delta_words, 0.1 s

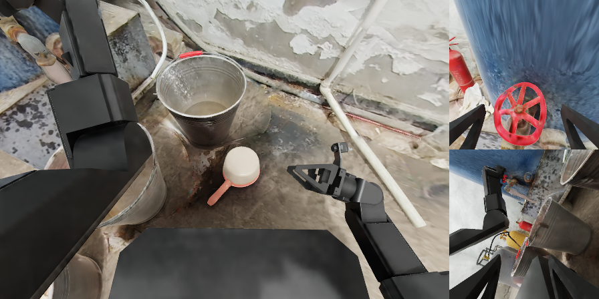R 169 454 201, -94 -15 31, -2 92 39, 55. L -451 170 448, -92 22 32, 33 0 94, 87. Base. Camera 823, -1 87 50, 100 1 0

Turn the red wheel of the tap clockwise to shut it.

R open 1 L left 11 down 3 away 4 tipaway 0 open 1
